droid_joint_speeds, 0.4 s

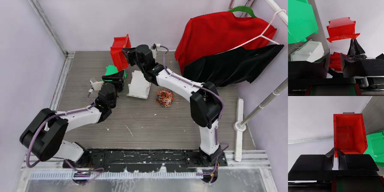R joints 40 116 95 9 15 92, 487 92 270, 89 41 -21, -18 -10 -98, 10. L joints -34 85 34 42 -33 -92, 393 113 192, 99 -2 -14, 13 -5 99, 36. Camera -113 -7 854, 49 1 -87, -1 -100 -1

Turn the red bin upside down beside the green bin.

[0.02, 0.00, -0.04, 0.08, 0.02, 0.07, 1.00, -0.03, 0.13, 0.10, 0.03, -0.04, -0.05, 0.58]
